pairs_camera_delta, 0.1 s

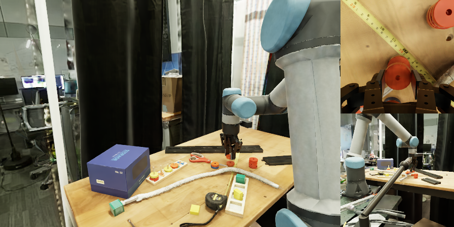R 278 188 893, 5 97 24, 34 21 -92, 33. Camera 466, -5 -97 -24

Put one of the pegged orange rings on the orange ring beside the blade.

position x=+2 y=+20 z=+4 rotation rx=-0.3 ry=-0.1 rz=-0.1 grip=-18
